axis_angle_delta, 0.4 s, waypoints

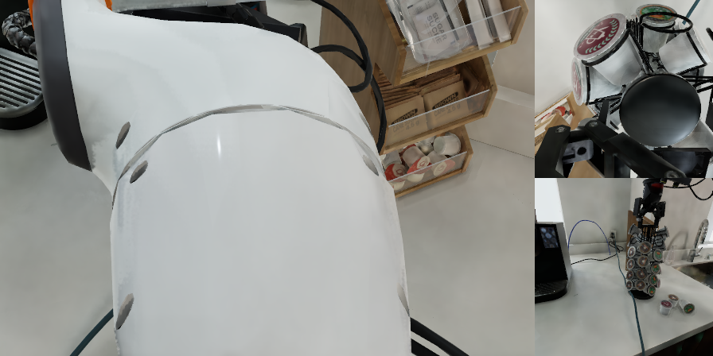R 605 120 325, 0 -1 -100, 5 100 -1, 88. Camera 116 17 898, 57 8 -82, 15 -99 1

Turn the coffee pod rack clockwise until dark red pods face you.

position: -0.2 -0.1 -0.1; rotation: 0.66 -0.71 -0.24 0.4
